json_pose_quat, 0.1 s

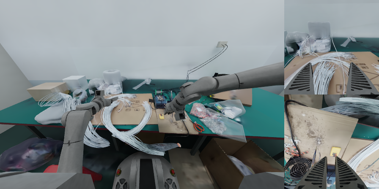R 381 -179 97, 50 8 -86, -16 99 0, 25. L 499 318 181, 94 1 -35, 1 -100 0, 118. Base. Camera -119 23 573, 86 1 -50, 0 -100 -1
{"right": {"position": [0.381, -0.179, 0.097], "rotation": [0.260, -0.077, 0.962, 0.019], "gripper": 0.025}, "left": {"position": [0.499, 0.318, 0.181], "rotation": [0.003, -0.820, -0.002, -0.572], "gripper": 0.118}, "base": [0.000, 0.000, 0.000]}

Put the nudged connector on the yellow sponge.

{"right": {"position": [0.370, -0.198, 0.113], "rotation": [0.257, -0.138, 0.956, 0.038], "gripper": 0.024}}
